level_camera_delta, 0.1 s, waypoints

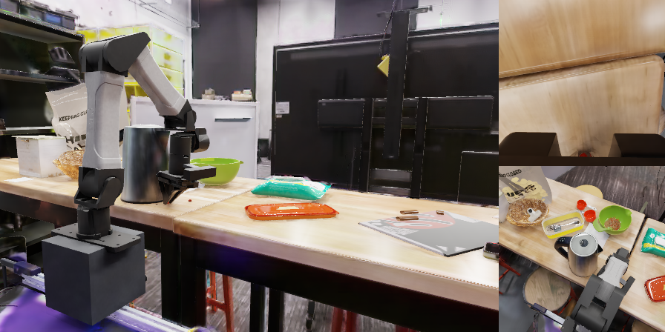R -231 240 958, -8 100 6, -64 0 -77, 14. Camera 252, 0 14 99, 100 -2 0

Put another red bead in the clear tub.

R500502500499500501491
